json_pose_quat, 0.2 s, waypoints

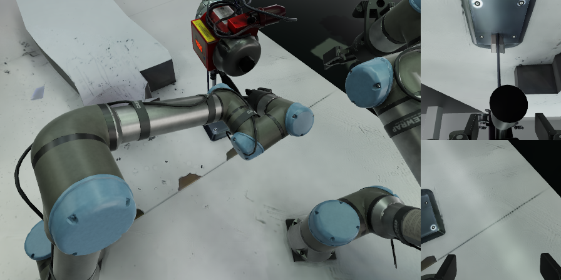R 380 -439 429, 49 1 -87, 0 -100 -2, 88. L 420 -165 280, 77 34 -54, -41 91 0, 63. Camera -177 -43 925, 55 -2 -84, -5 -100 -1
{"right": {"position": [0.380, -0.439, 0.429], "rotation": [0.007, -0.967, 0.003, -0.253], "gripper": 0.088}, "left": {"position": [0.420, -0.165, 0.280], "rotation": [0.468, -0.186, 0.859, 0.098], "gripper": 0.063}}

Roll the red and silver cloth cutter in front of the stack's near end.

{"left": {"position": [0.426, -0.162, 0.274], "rotation": [0.467, -0.186, 0.859, 0.100]}}
